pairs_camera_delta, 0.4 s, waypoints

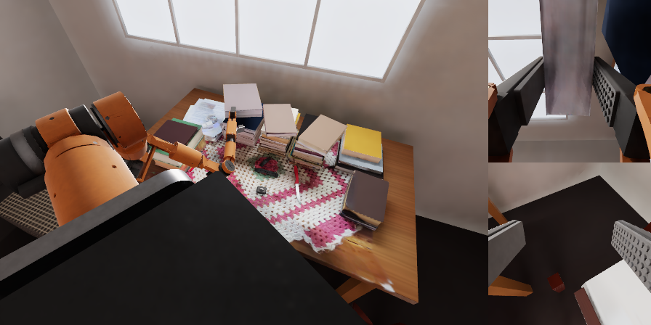R 734 465 586, 58 7 81, 64 58 -50, 73. L -49 -226 1067, 3 -74 67, -2 67 75, 39. Base. Head 50 49. Camera 868, 0 -65 -76

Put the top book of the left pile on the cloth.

R: position x=+0 y=+0 z=+0 | L: position x=+0 y=-2 z=-1 rotation rx=+0.2 ry=+0.2 rz=-0.2 grip=-39 | base forward=+0 left=+0 turn_left=+0.0 | head pan=-0.1 tilt=+0.0
